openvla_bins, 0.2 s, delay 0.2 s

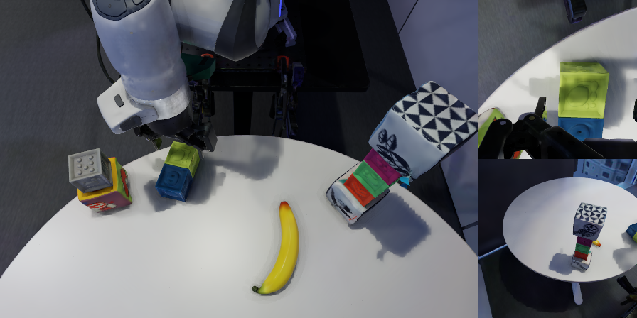R -116 -18 614, 0 45 89, 97 21 -10, 88. Camera 615, 0 -45 -89

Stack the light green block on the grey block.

128 128 128 128 128 128 255
